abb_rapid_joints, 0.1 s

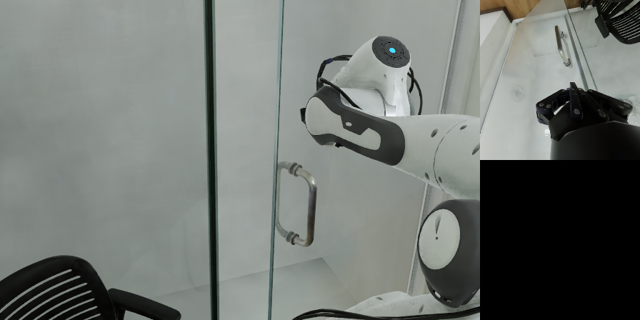R joints -19 -46 -30 -144 -14 145 -1, 324 -378 610, 59 -34 -73, 61 78 12, 1. Camera -273 638 1183, 54 -68 -49, -78 -62 0
MoveAbsJ [-19.1,-45.6,-29.9,-143.8,-13.9,144.7,-1.3], vmax, fine, tool0;
g_MoveTo 0.5;

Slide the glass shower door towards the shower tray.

MoveAbsJ [-15.6,-37.4,-33.4,-138.3,-12.7,149.8,-1.5], vmax, fine, tool0;
g_MoveTo 0.0;
